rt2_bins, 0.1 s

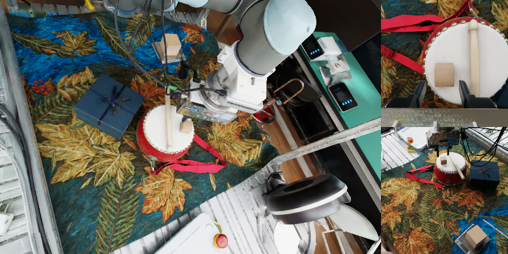R 610 -5 172, -1 0 -100, -44 -90 0, 44. Camera 772 -317 668, -24 50 -83, 38 84 40

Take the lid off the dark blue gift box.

0 128 128 128 128 128 128 153
